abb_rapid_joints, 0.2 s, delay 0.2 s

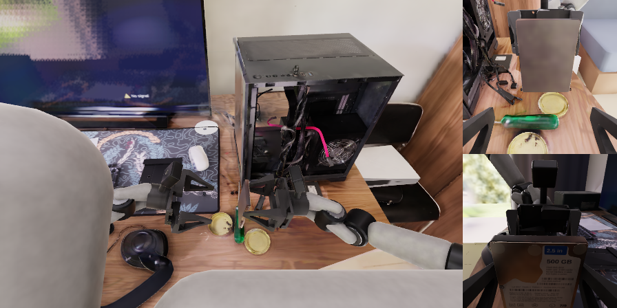R joints -7 54 -49 -108 35 -32 -49, 355 24 169, -1 99 11, 100 1 -1, 70. L joints -36 69 -74 -95 42 -41 -50, 361 116 147, 0 -97 -25, -100 0 1, 89. Torso joints 697. Base. Camera 64 60 616, 70 0 -71, 0 -100 0
T_ROB_R: MoveAbsJ [-7.3,53.9,-49.5,-108.4,35.1,-31.7,-49.1], vmax, fine, tool0;
T_ROB_R: g_MoveTo 69.5;
T_ROB_L: MoveAbsJ [-35.8,68.9,-74.3,-95.1,42.5,-40.7,-50.4], vmax, fine, tool0;
T_ROB_L: g_MoveTo 89.1;
Set_torso [696.8];
Set_base [0.0,0.0,0.0];

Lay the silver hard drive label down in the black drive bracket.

T_ROB_R: MoveAbsJ [-4.7,50.3,-47.5,-107.4,34.6,-31.8,-50.0], vmax, fine, tool0;
T_ROB_R: g_MoveTo 58.2;
T_ROB_L: MoveAbsJ [-34.4,68.6,-74.1,-95.1,43.4,-43.2,-50.6], vmax, fine, tool0;
T_ROB_L: g_MoveTo 89.7;
